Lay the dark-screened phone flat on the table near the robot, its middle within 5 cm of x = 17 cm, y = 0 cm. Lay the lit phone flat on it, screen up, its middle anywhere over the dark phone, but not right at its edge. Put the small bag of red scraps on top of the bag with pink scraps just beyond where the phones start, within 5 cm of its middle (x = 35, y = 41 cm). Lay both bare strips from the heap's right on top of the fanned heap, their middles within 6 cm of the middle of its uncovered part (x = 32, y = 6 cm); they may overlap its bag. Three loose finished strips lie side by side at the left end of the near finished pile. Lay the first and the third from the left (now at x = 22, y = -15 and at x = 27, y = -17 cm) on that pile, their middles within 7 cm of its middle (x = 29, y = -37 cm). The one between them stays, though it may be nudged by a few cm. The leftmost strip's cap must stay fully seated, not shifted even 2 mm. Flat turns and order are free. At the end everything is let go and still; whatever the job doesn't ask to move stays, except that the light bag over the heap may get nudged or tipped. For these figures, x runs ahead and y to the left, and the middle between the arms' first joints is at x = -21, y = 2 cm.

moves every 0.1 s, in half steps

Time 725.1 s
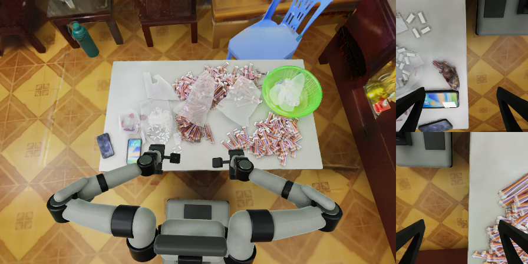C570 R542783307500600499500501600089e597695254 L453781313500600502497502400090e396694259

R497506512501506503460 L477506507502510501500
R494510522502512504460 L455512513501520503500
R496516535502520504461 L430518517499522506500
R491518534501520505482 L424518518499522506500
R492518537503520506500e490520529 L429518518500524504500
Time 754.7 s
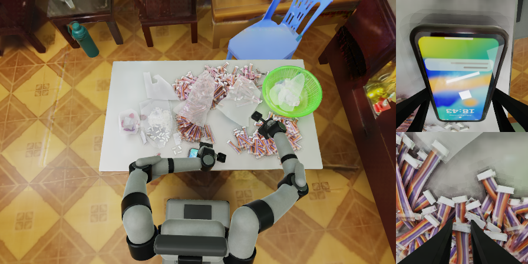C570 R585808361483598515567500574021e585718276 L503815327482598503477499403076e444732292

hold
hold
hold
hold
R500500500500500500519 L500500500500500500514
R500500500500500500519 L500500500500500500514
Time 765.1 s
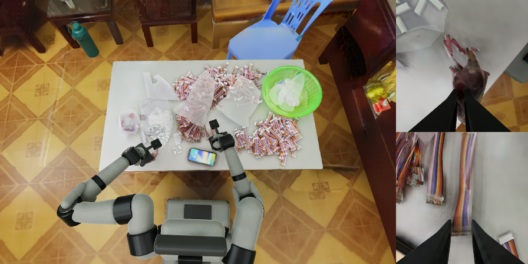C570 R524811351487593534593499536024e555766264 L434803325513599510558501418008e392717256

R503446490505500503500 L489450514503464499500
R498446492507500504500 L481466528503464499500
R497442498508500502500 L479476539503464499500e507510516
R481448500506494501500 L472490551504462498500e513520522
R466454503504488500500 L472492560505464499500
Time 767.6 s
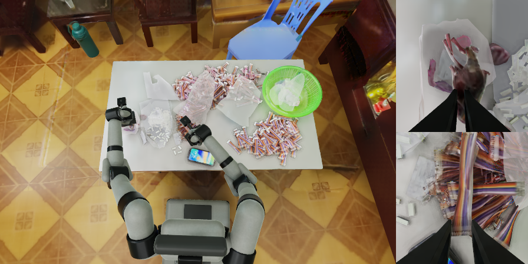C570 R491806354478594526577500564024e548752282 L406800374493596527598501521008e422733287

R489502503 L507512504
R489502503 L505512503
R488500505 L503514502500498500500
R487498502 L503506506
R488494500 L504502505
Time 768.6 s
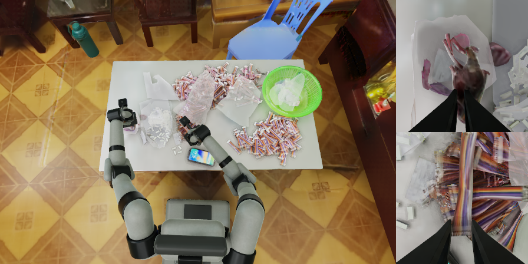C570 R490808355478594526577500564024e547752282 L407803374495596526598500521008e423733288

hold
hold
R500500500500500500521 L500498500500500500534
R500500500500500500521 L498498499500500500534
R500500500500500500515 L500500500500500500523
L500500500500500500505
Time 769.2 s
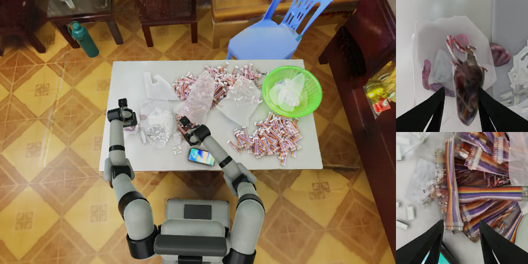C570 R490808355478594526577500564043e547752282 L407803374494596526598500521041e423734288

hold
hold
hold
R500476500502508501500 L502484497503504499500
R500452500503516502500 L502468492506510501500
R520448498507526504500 L499458486509512501500
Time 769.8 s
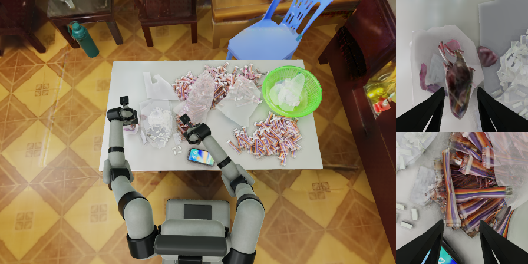C570 R490800356479593531581499559043e545755280 L409797375496595531599499516041e421736285

R537464489504530505500 L489464475508512502500
R558496481501528503500 L491468469508514502500
R568514480501524503500 L491468464508514502500e475538452
R575520479500522500500 L483474458506512501500e477540449
R577524480498522499500 L492484455505512499500
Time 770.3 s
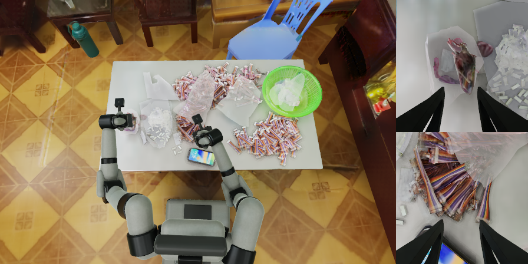C570 R503798354481590539591501541043e544765270 L407787368498592540600500506041e414744274

R549516485497514498500 L496498467502508501500
R534524490493512496500 L495500469502508501500
R533528496493512496500 L496492472504508498500
R535530495493514496500 L491488472504508498500
R523526493492508498500 L497498477
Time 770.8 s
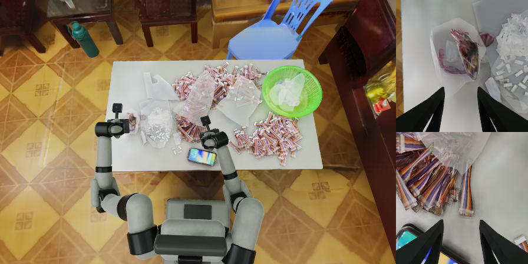C570 R511802353486591540595501532043e544768266 L405785362499590543600501500041e409746266

R510526494492504498500 L501500482501504498500e496510484
R505526499492502498500 L501498487
R504522500495502497500 L501500487501504498500
R505514503497502498500 L500502488
R504512505 L499498490501504498500
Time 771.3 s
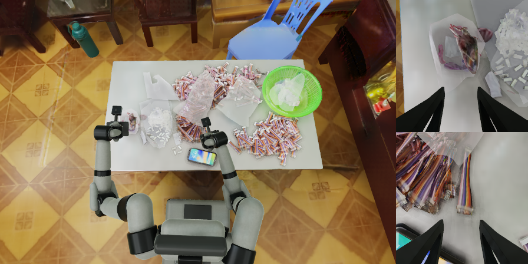C570 R512808353488593535595501531043e544768266 L405785359501590544600501497041e407747263

R503512506497500498500 L500496493
R502512504e486500504 L499498490
R502512504e484502500 L502498492501504498500
R498510496 L504500493
R495508492 L503500495
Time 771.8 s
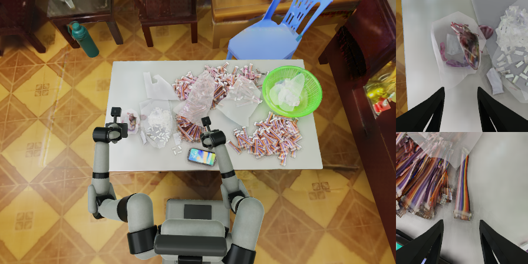C570 R513810354489593534595500531043e542767267 L404784357500589545600502496041e406747261

R502506497 L503500499
R502506497
R502504497 L504500500
R502504497 L504500500
R502504497
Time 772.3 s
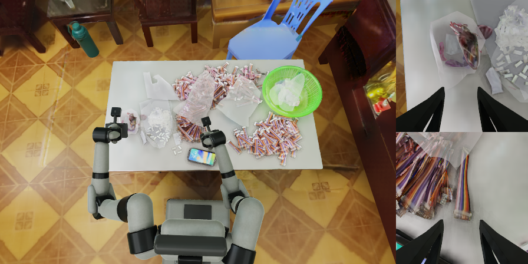C570 R513810354489593534595500531043e542767267 L404784357501589545600501495041e406747261

R501504498
hold
hold
R502510504498498499495
R502520508498496499495
R502516508498498499494
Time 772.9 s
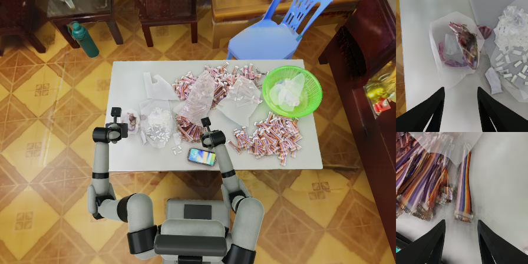C570 R513812354488594532595501532038e543767267 L404784357502589545600500495041e406747261

R502512508
R499512509502498501500
R499514509
R503508506e496502500
R501506505e491502499
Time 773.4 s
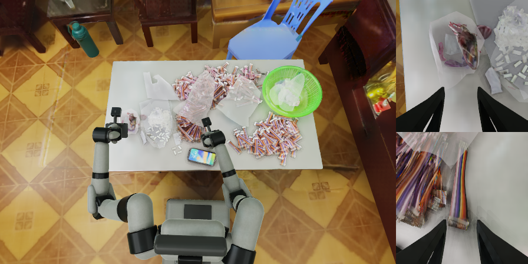C570 R514816355489594533595500533036e544766268 L404784357502589545600500495041e406747261

R496508502
R492510502
R494510503
R495512504
R495506504
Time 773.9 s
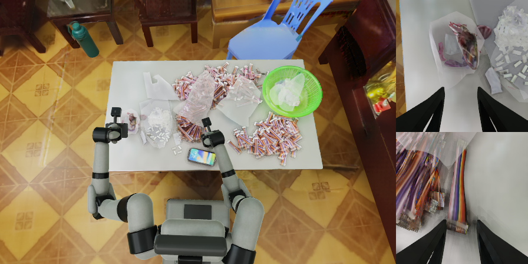C570 R514817356489594533595500532036e543767268 L404784357502589545600500495041e406747261

R495506501
R496506500
R496504500
R497506498
R497506498
R497504498
R497504498
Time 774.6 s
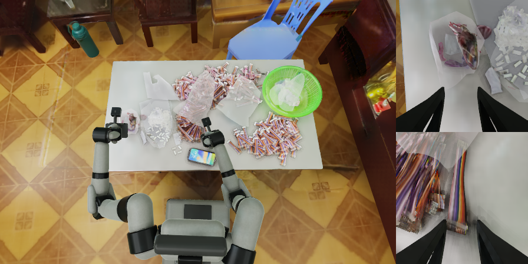C570 R513817356488594533595500533036e543766268 L404784357502589545600500495041e406747261

R497504498
hold
hold
R498502499500500500495
R498502499500500500495
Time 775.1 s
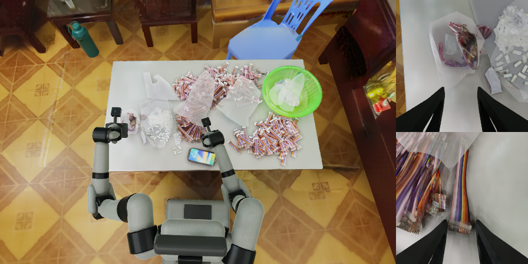C570 R513818356488594533594500533033e543766268 L404784357502589545600500495041e406747261

R500502500500500500491
R503502499500500500491
R503500499501500498491
R503500499500500500491
R503500499500500500495
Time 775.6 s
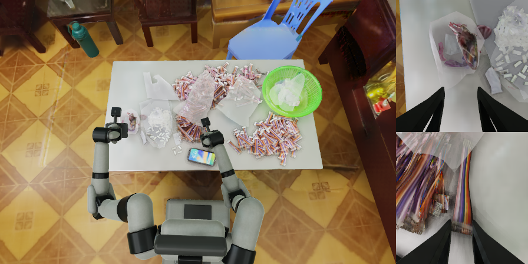C570 R512818356487594533594501533024e543766268 L404784357502589545600500495041e406747261

R503500499501500498495
R504500500501500498495
R503500499500500500505
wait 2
R504492500
R506482501
R523478485
R536472470504500500500
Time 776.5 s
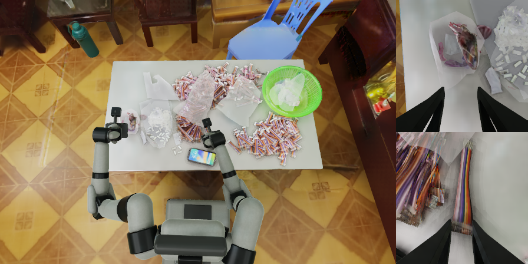C570 R515815354488593534594500533024e545767266 L404784357502589545600500495041e406747261

R532458473508500502500
R518448478509500505500
R499428497514500508500
R487420506517500507500
R469436509508492502500
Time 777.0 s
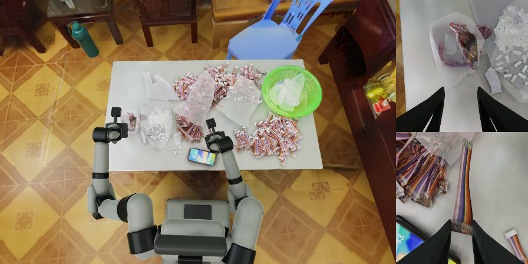C570 R516801351483589542594501534024e549769262 L404784357502589545600500495041e406747261

R454454515499484497500
R441466525495478492500
R434480526492478493500
R429486525493480496500
R426486526493480496500
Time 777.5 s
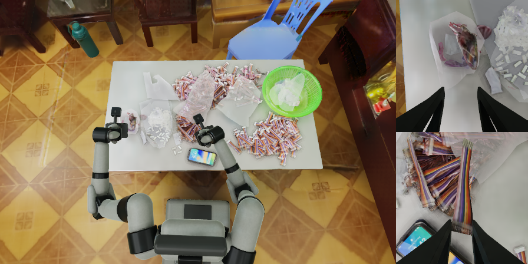C570 R503799354482593533587500549024e549760274 L404784357502589545600500495041e406747261

R449486519497486498500
R461494523500490500500
R466508522500490500500e481478524
R465514519498490499500e477478523
R470504515499494502500
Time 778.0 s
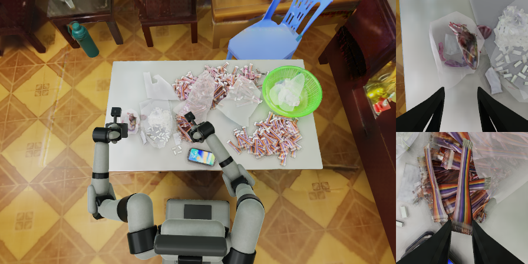C570 R495802358481594528583500556024e546754281 L404784357502589545600500495041e406747261

R478502513
R486504512
R488508509
R488506509
R489500510
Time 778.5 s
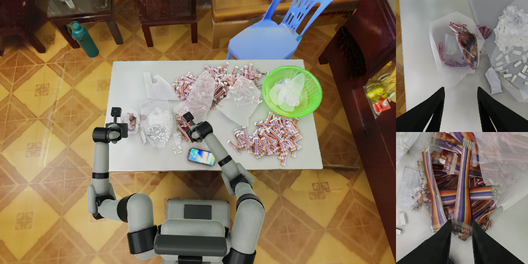C570 R493805359480594528582501557024e545753282 L404784357502589545600500495041e406747261

R489500510
R490500508
R490500508
R490498508
R491496507
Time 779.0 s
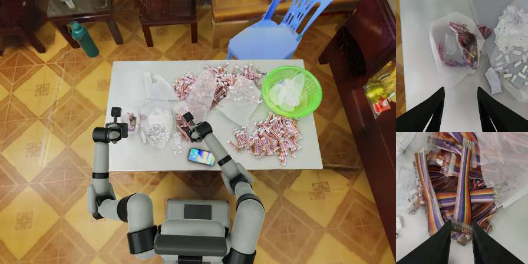C570 R493808360480594528582501557024e544752282 L404784357502589545600500495041e406747261

R490492506
R490490506
R490490506
R490490506
R492492505
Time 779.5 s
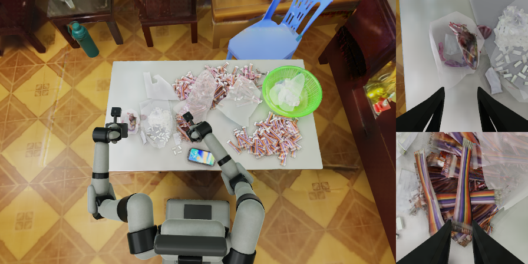C570 R493807360480594528582501557024e544752282 L404784357502589545600500495041e406747261

R494492506
R496496502
hold
hold
hold
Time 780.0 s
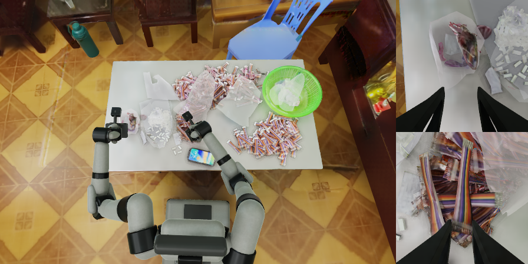C570 R492806361479594528582501557024e544752283 L404784357502589545600500495041e406747261

hold
R500500500500500500519
R500500500500500500519
R500500500500500500514
hold
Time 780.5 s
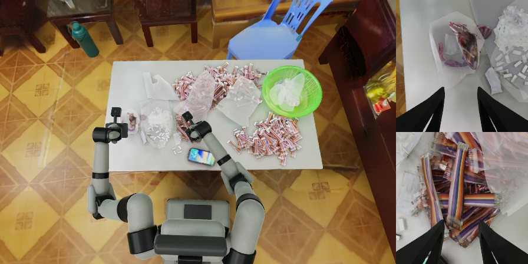C570 R492806361479594528582501557041e544752283 L404784357502589545600500495041e406747261

hold
hold
hold
R500480500504492498500
R500458500506486497500
